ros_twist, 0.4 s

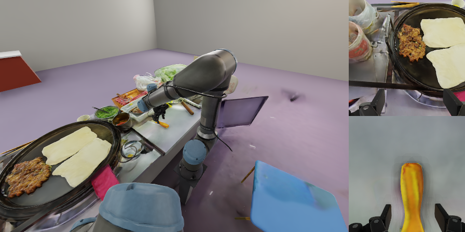R 410 -449 78, -17 -2 -98, -12 99 0, 68. L 377 360 430, 50 -1 -87, -2 -100 -1, 88. Camera -120 0 728, 49 -58 -66, -77 -64 0

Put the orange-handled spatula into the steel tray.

right_twist: {linear: {x: 0.001, y: 0.000, z: -0.054}, angular: {x: 0.00, y: 0.00, z: 0.00}}
right_gripper: {position: 0.068}
left_twist: {linear: {x: 0.000, y: 0.000, z: 0.000}, angular: {x: 0.00, y: 0.00, z: 0.00}}
left_gripper: {position: 0.088}
